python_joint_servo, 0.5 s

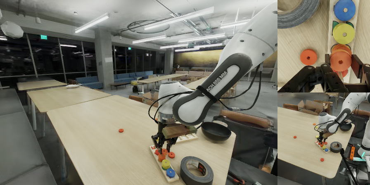R joints 5 -1 12 -145 0 145 46, 441 142 68, 0 1 -100, 47 88 1, 36. Camera 201 562 488, 68 -69 -25, -71 -70 -1
arm.servo_j([0.096, -0.017, 0.211, -2.523, -0.005, 2.529, 0.802])
arm.gripper.move(0.036)

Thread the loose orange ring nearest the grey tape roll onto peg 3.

arm.servo_j([0.102, 0.021, 0.217, -2.496, -0.040, 2.538, 0.854])
arm.gripper.move(0.000)
